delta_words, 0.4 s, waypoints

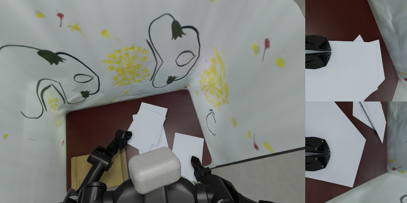R 264 1290 149, -22 54 81, 97 0 26, 0. L -178 1286 324, 38 67 64, 86 0 -51, 0. Camera 1301, -1 91 41, 100 1 0

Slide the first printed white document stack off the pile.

R right 2 up 10 near 12 tipnear 1 cw 2 tipleft 1 open 13 L right 1 up 10 near 1 tipnear 1
